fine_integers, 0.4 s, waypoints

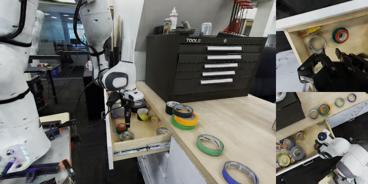R 431 49 -59, 1 0 -100, 43 91 0, 38. Camera 181 -546 380, 43 83 -36, 89 -45 2
43092,4852,-5934,6820,30572,-21,3779

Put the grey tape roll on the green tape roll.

42499,3894,-12043,8645,30195,15,3766
